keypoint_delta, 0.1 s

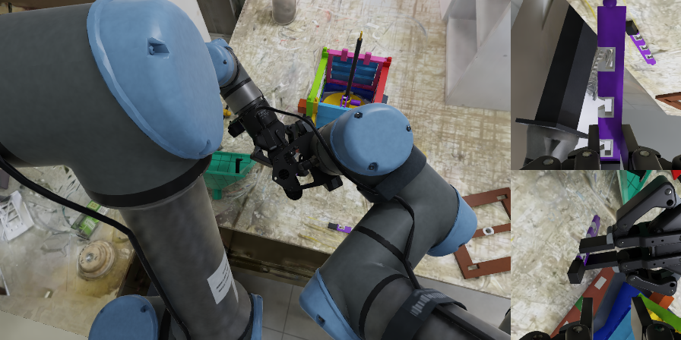R 27 598 285, -19 91 37, -39 -42 82, 27. L -4 698 303, 51 52 -69, 70 22 68, 16. Camera 885, -12 91 40, 99 13 0

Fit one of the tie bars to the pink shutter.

R497501500499498505503502497 L499501510488483478508491501
